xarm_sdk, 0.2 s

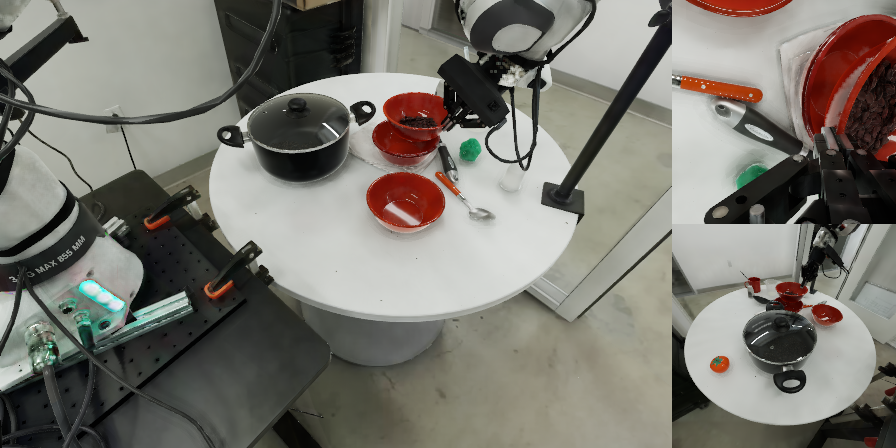R 696 -170 135, 3 43 -90, 8 90 43, 3. Camera 62 -456 574, 46 47 -76, 69 -73 -3
arm.set_servo_cartesian([695.9, -170.3, 135.3, 154.4, -0.6, 175.5])
arm.set_gripper_position(28)

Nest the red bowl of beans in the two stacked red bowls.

arm.set_servo_cartesian([693.6, -158.6, 102.0, 153.6, 0.0, 175.6])
arm.set_gripper_position(0)
